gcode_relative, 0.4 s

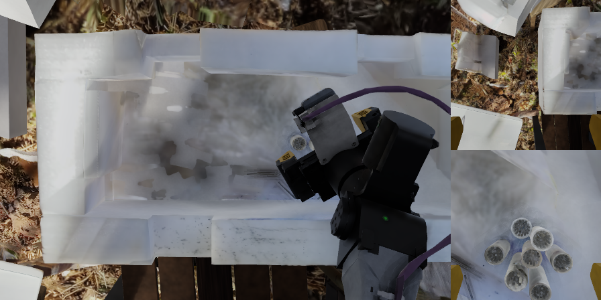R 379 -223 81, 35 20 -92, 50 -86 0, 92. L 275 200 389, 48 2 -88, 1 -100 -1, 93. Camera 442 -113 869, -10 3 -99, 0 -100 -3

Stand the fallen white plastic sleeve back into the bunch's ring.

T1 G91 G1 X0.4 Y-1.9 Z-10.2 A-0.1 B0.2 C-0.1 S93.0
